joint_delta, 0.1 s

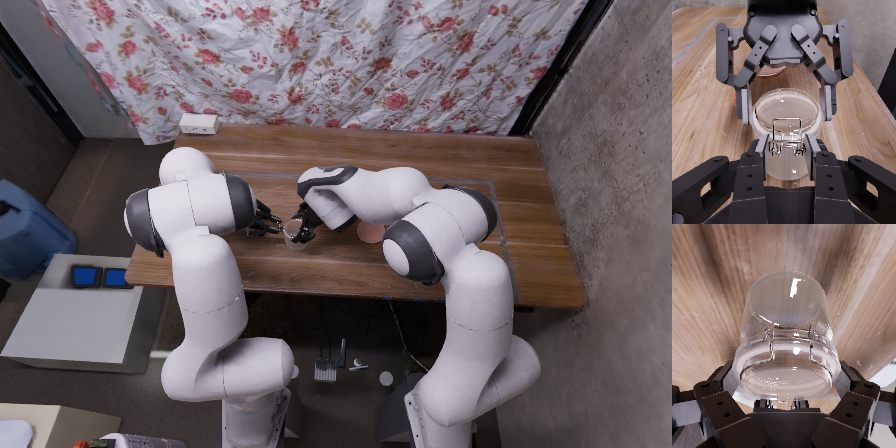R joints 26 30 10 -116 71 149 14, 487 185 80, -4 66 -75, -100 -5 1, 76. L joints 8 30 16 -121 -62 98 110, 488 247 95, -2 -88 -47, -100 2 0, 28. Camera -146 45 1141, 53 0 -85, 4 -100 2

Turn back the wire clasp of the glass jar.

R498499501497513512495460 L556591469583480380526472
